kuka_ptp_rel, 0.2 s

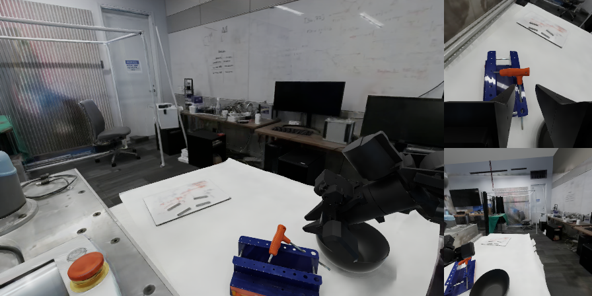R joints 20 98 67 -11 -1 -14, 447 161 175, 69 26 -68, 49 -86 17, 28. Camera 234 530 490, 78 -53 -34, -57 -82 -2

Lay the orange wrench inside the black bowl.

PTP_REL {A1 -0.22, A2 1.47, A3 2.85, A4 -4.08, A5 -0.35, A6 -0.41}
GRIP(27.5)
